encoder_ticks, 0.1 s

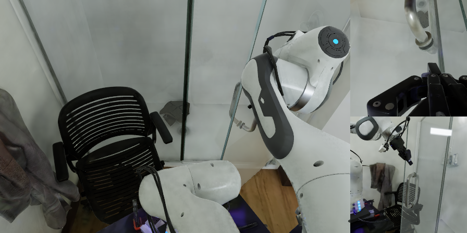R joints -18 -66 -50 -151 -29 133 -26, 197 -394 542, 60 -25 -76, 36 93 -2, 0. Camera -219 171 1043, 59 -34 -73, -50 -87 0
1847,1299,1485,329,1716,3565,1750,0

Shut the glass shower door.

1904,1368,1507,326,1728,3642,1826,0
